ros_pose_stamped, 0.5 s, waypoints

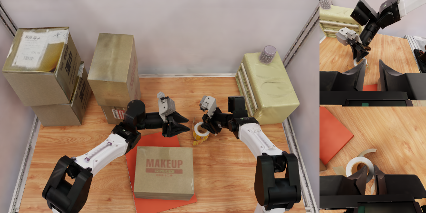R 452 -183 74, 41 67 -63, 85 -52 0, 17. L 377 -92 226, 11 -99 -3, -98 -11 14, 30. Camera -6 -5 1027, 49 1 -87, 0 -100 -1
right_pose: {position: {x: 0.4517, y: -0.1830, z: 0.0736}, orientation: {x: -0.785, y: -0.443, z: -0.378, w: 0.210}}
right_gripper: {position: 0.0174}
left_pose: {position: {x: 0.3767, y: -0.0917, z: 0.2261}, orientation: {x: 0.567, y: -0.442, z: 0.483, w: 0.500}}
left_gripper: {position: 0.0303}

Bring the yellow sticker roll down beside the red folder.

right_pose: {position: {x: 0.4519, y: -0.1831, z: 0.0604}, orientation: {x: -0.783, y: -0.444, z: -0.382, w: 0.208}}
right_gripper: {position: 0.0000}
left_gripper: {position: 0.0298}
